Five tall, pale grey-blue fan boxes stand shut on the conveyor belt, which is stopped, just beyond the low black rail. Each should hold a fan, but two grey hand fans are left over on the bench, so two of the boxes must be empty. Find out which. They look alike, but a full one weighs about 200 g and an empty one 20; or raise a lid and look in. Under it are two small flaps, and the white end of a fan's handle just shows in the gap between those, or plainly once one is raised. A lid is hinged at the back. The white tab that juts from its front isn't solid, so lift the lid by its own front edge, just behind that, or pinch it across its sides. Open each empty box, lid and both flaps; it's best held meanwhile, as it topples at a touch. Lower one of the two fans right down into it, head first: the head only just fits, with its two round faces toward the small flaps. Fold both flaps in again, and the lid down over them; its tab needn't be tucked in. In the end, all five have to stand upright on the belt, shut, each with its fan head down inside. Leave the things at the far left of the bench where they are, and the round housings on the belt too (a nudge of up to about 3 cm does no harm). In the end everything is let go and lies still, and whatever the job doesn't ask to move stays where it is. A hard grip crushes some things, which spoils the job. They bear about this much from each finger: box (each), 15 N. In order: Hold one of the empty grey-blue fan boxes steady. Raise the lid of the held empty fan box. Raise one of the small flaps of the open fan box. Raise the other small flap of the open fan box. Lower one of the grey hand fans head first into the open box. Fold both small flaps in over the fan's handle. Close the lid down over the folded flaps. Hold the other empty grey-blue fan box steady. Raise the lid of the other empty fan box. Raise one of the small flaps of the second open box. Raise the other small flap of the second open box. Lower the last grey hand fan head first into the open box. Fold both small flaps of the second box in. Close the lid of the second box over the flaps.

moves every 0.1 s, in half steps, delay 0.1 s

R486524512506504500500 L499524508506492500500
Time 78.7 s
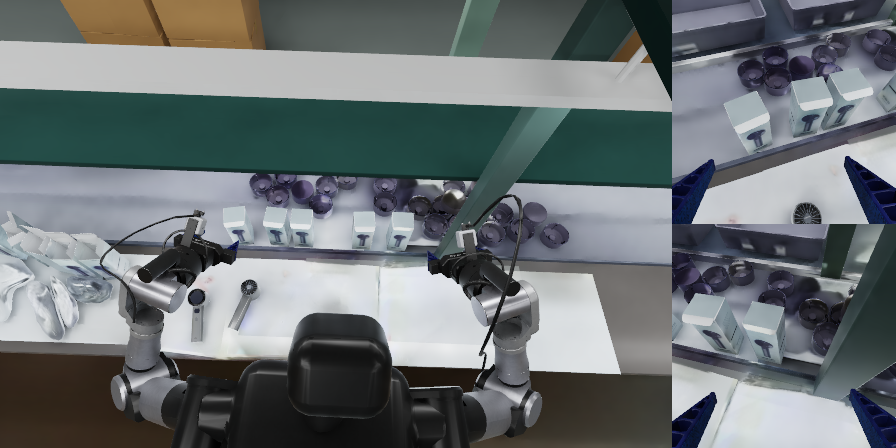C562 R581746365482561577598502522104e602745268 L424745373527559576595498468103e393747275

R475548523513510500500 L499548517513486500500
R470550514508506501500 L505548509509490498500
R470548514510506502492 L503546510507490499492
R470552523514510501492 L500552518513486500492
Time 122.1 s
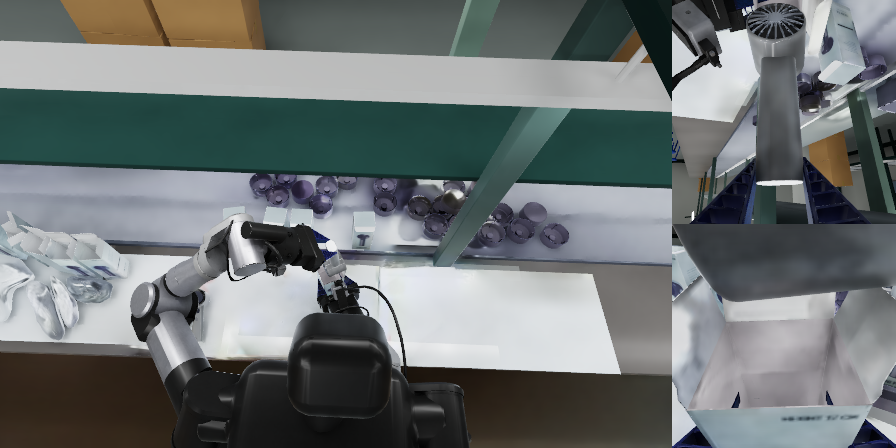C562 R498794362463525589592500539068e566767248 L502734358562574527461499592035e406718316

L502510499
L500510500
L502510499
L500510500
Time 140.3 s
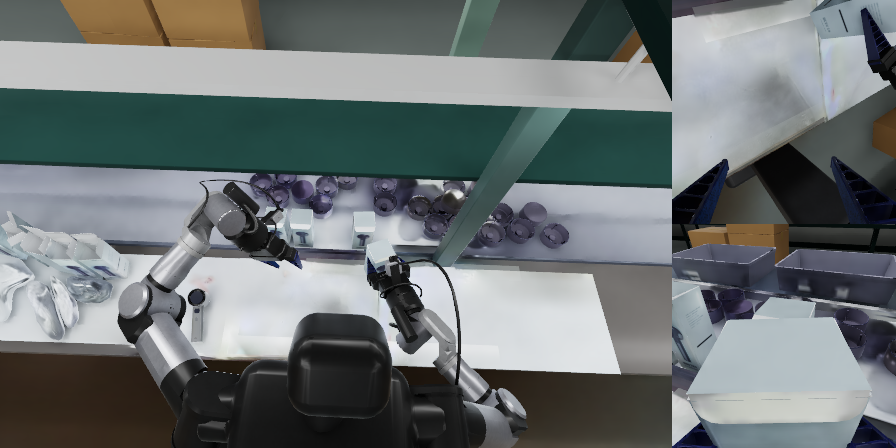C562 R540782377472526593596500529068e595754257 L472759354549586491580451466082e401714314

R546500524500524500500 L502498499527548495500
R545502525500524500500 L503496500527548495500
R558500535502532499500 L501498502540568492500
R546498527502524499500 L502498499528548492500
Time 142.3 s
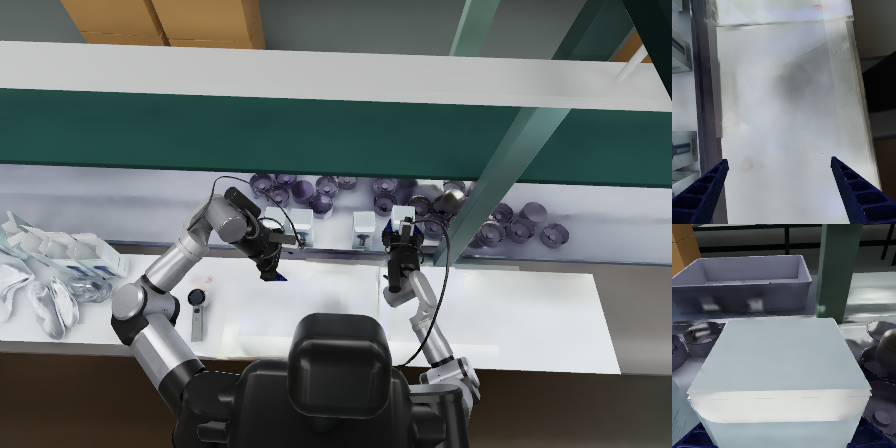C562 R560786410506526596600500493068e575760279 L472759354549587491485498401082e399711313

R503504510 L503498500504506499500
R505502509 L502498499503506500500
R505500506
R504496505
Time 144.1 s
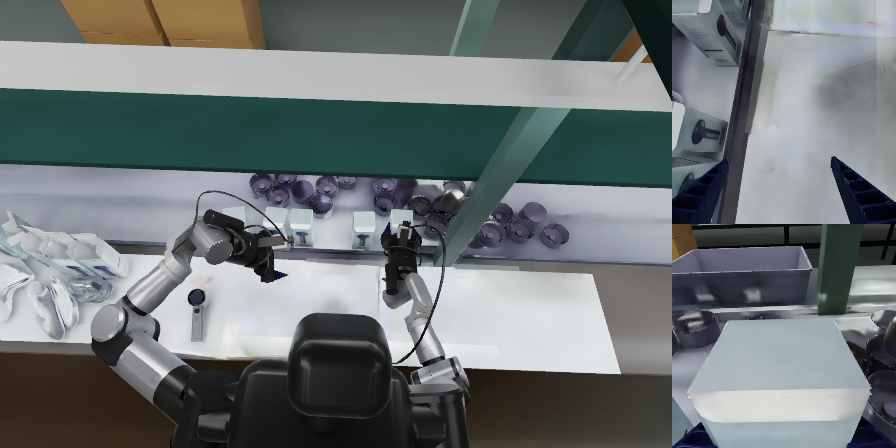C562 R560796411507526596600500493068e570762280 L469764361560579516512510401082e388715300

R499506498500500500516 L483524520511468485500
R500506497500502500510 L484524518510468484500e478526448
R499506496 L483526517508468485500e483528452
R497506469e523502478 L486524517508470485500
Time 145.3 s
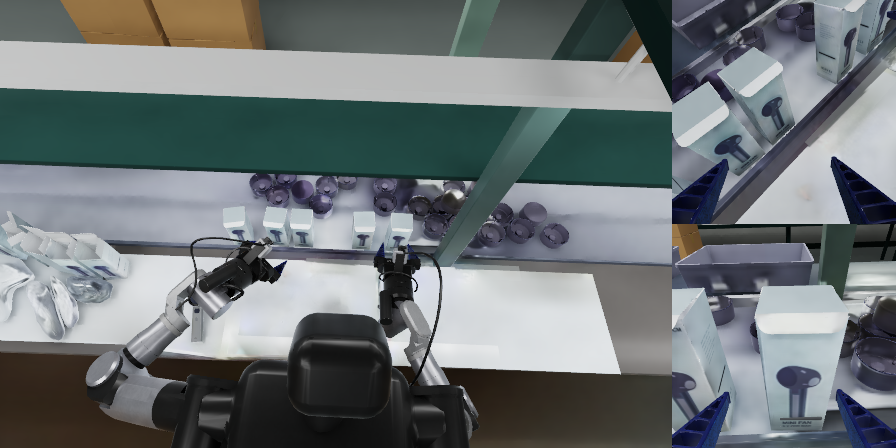C562 R553795389505525597600499494083e572765261 L460777375552553567571517432082e384736275

R435498494 L489514515507478489500
R431494498501496502500 L491516511507480489500
R432494500500494500500 L489516512507478489500
R431498498e483502520 L487516516505476488500
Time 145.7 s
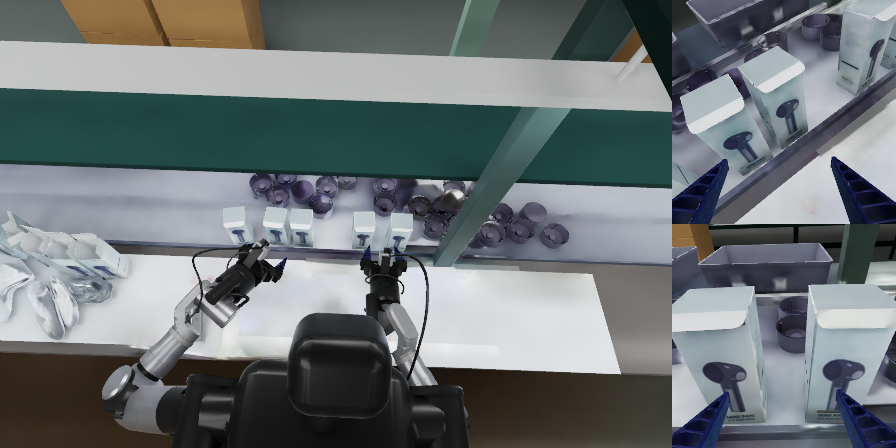C562 R541794388503526597600500497083e567767262 L458779378545545577582515444082e391746269

R433496498500496500500e488500523 L489520512504480489500
R448498515 L484520516507476489500
R461500535500496500500 L481524518508470485500
R478500526 L483528520509466482496
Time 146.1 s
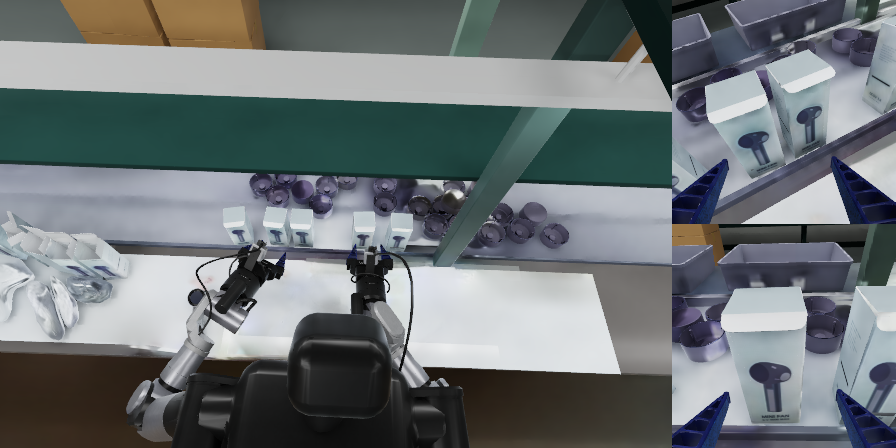C562 R531793390501526597600500499083e565767266 L455782381535538585590512458082e401756263

R492502509e515492524 L482528523509466482500
Re523492518 L485532528510470484500
L484534531507474486500
L490530522502480490500
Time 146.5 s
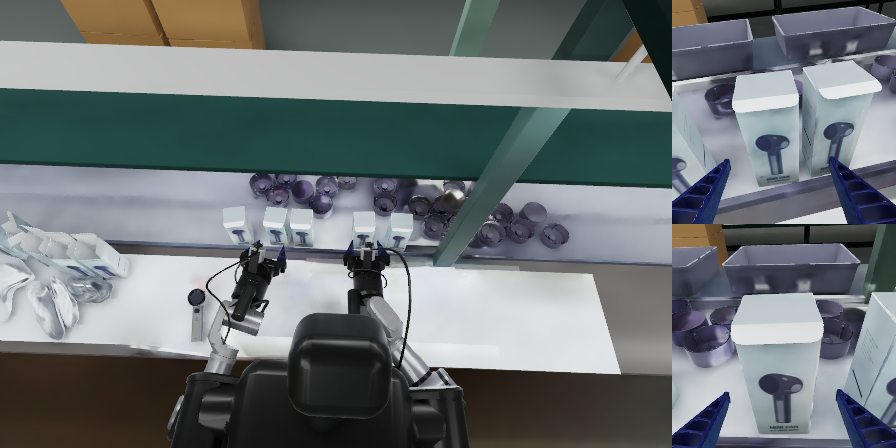C562 R529793393500526597600500500083e566766271 L452788388517528595598502482079e422767258

L495518519503490495500
Re516494513 L498516520e500500518
Re518492516 L498514520e490498522
L504512515
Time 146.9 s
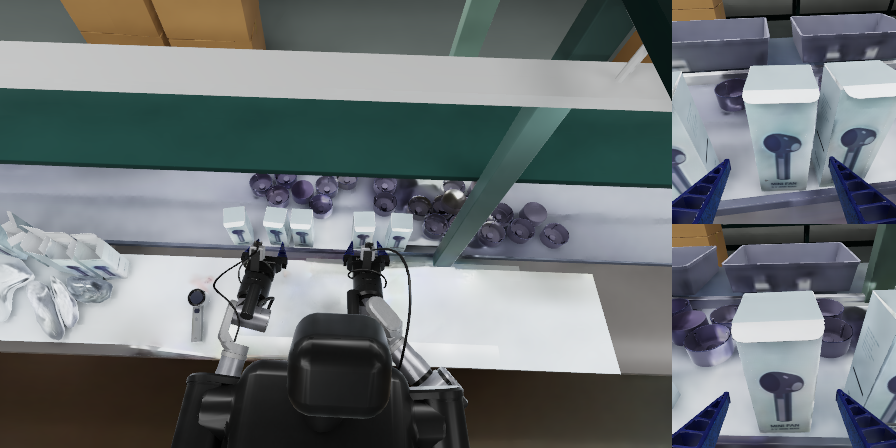C562 R529793393500526597600500500083e567765272 L451791392513526596599501486079e428769260

L505510512
L502508509499498498500
L502506509
Re516492513 L501506507e489498512
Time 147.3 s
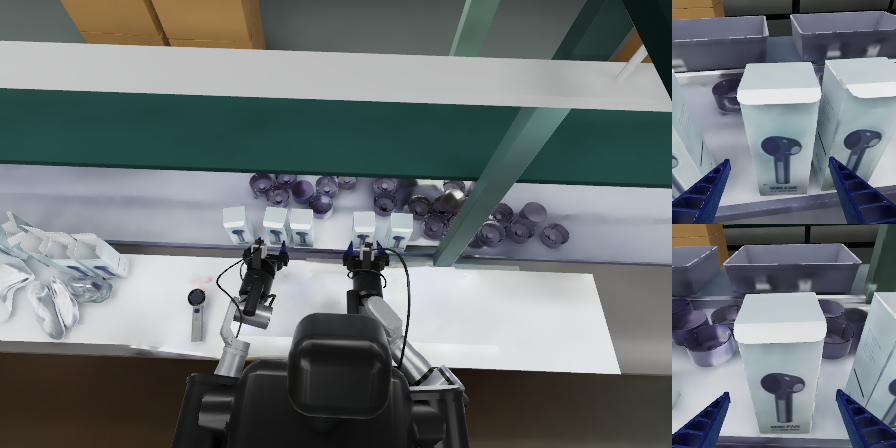C562 R529793393500526597600500500083e568765273 L452793394513527596599500487079e428769262

Re516492513 L499506508e485496513
L504506507
L504504505
hold
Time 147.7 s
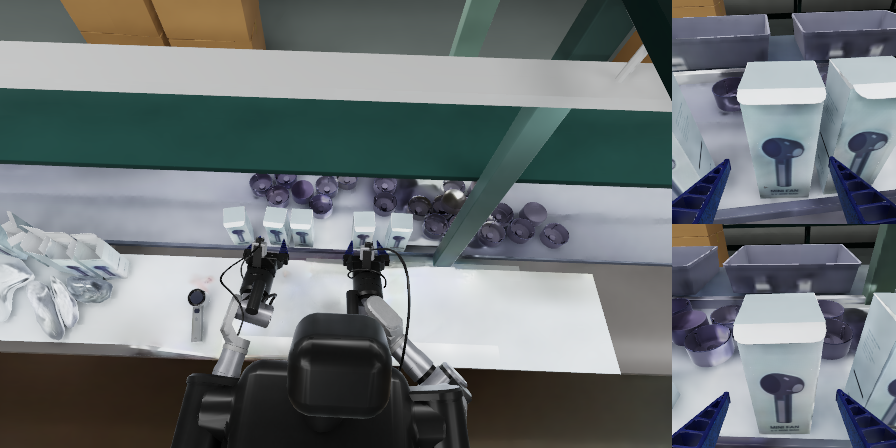C562 R529793393500526597600500500083e569764274 L451794395512527596599500487079e427768264

hold
hold
hold
hold
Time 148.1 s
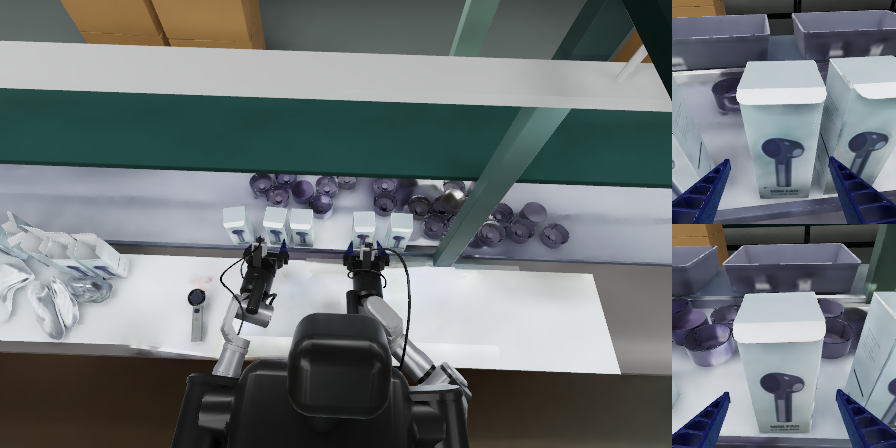C562 R529793393500526597600500500083e569764275 L451794395512527596599500487079e427768265

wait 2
R499504524 L502504522
R497508547500496500500 L505508540502498499500
R498504557 L504504546
R503500550 L502504537
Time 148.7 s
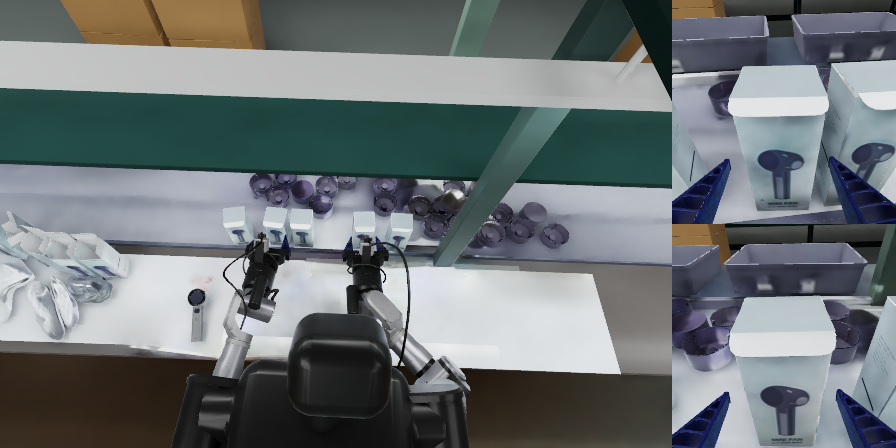C562 R528795400498526597600500502083e568762279 L453795401512526596599500487079e429768269

R500498534 L499500527
R499498527 L501500520e489494525
R498500525 L500500518e487492522
R498498525e499486530 L501500517
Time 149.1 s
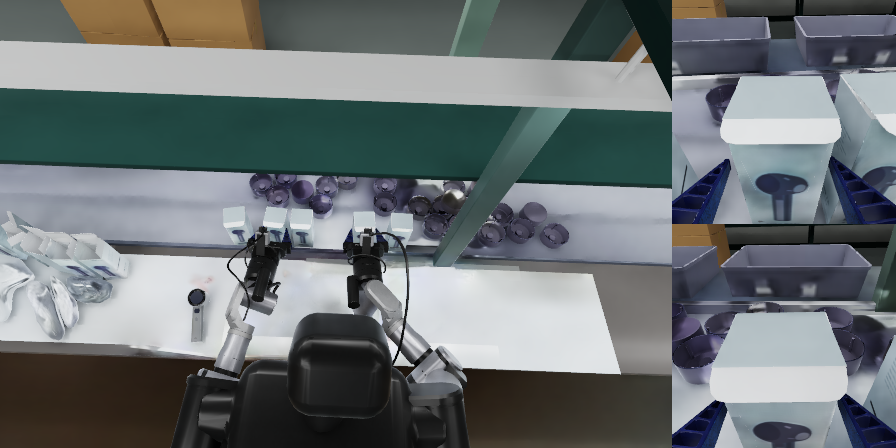C562 R528794406498526597600500502083e567760285 L453794406512526596599499488079e429767275

R498500520e502486527 L500502513
R500500516 L501500510
R499500511 L499500508
R498500507500500500495 L500500506500500500495
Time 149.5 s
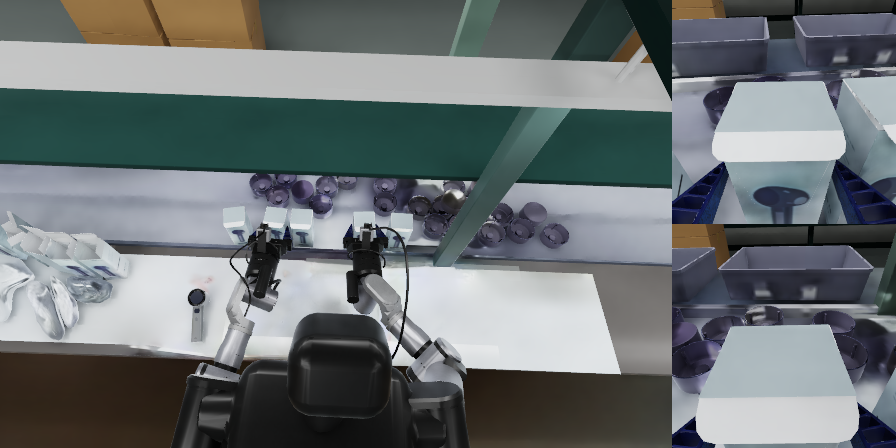C562 R529794409498526597600500502083e567759288 L453795408512526596599500488079e429766277

R497500503500500500495 L497500503500500500495
R497500500500500500494 L497500500500500500494
R497498500500500500494 L497500500500500500494
R497498500500500500494 L500500500500500500494
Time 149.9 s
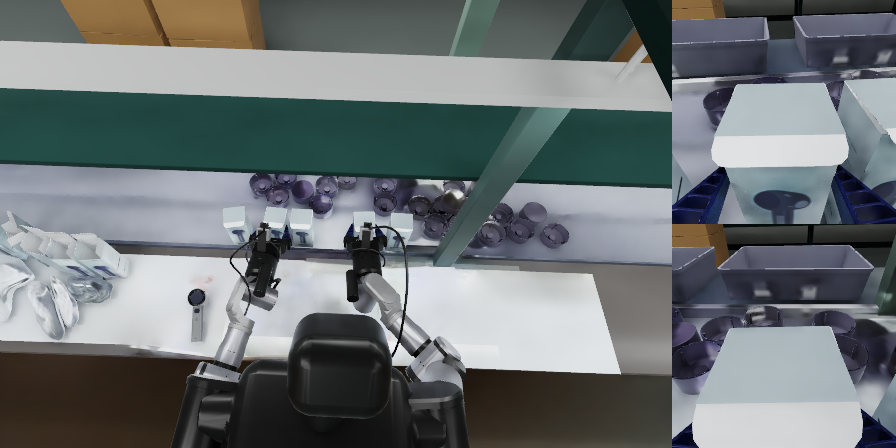C562 R529795410499526597600500501075e566758289 L453795409512526596599500487071e429766278

R497498500501500502494 L498500501500500500494
R498498501501500502494 L497500500500500500494
R500500500500500500494 L497500500500500500495
R502502499500500500494 L499500498498500501495
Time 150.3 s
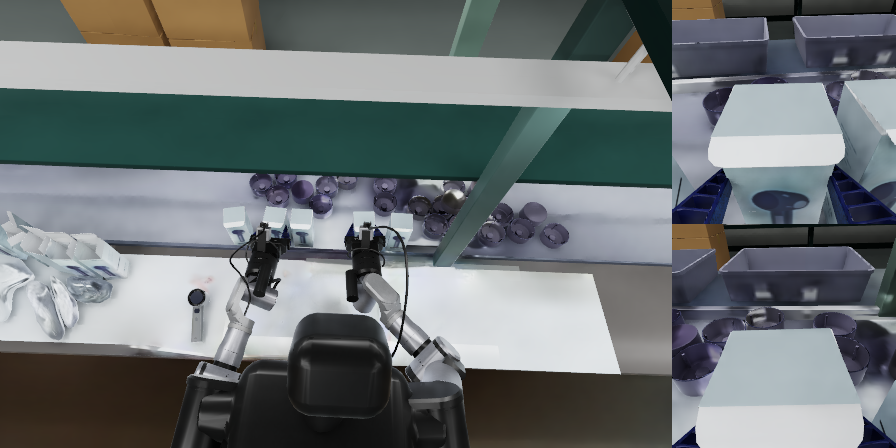C562 R528794410498525597600500502069e566758289 L453795409512526596599500487068e428766278

R502502499500500500495 L500500500500500500507
R502502499500500500495
R502494499500500500507 L500492500
R500486500 L500484500
